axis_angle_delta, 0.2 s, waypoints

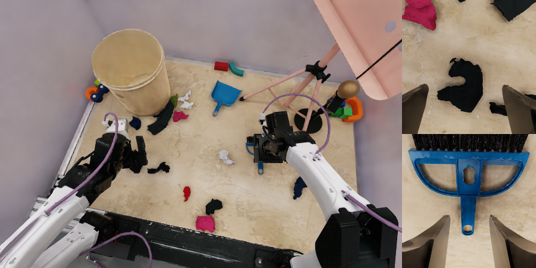R 341 -193 31, 18 4 -98, 18 -98 0, 47. L 259 286 78, 61 14 -78, 24 -97 1, 90. Camera 150 5 751, 32 7 -94, 19 -98 0

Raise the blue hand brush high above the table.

right position: 0.2 -0.1 -1.3; rotation: -0.42 0.14 -0.90 1.1; gripper: 4.8
left position: 5.7 0.4 3.8; rotation: 0.23 -0.57 -0.79 22.4; gripper: 9.0
